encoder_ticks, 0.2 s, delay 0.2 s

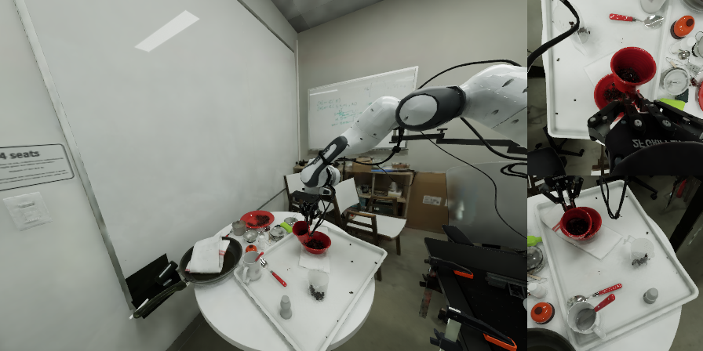R joints -19 50 -2 -90 20 140 67, 654 -210 170, 6 19 -98, 98 -22 2, 13. Camera 391 557 658, 55 -79 -26, -83 -55 -7
1835,2618,2026,1019,2281,3638,2812,13

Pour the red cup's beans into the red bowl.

1995,2619,1818,975,2052,3732,2901,0
